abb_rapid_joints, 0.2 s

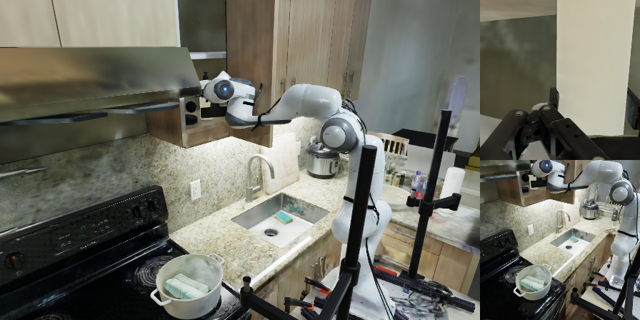R joints -10 4 25 -85 -76 137 79, 753 66 773, 87 -46 -19, 47 88 0, 61. Camera -334 938 977, 66 -66 -36, -71 -71 0
MoveAbsJ [-9.9,3.7,24.6,-85.1,-76.4,136.6,78.8], vmax, fine, tool0;
g_MoveTo 60.9;

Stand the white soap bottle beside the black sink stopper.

MoveAbsJ [-9.5,6.9,24.9,-81.5,-77.4,138.5,77.9], vmax, fine, tool0;
g_MoveTo 20.5;
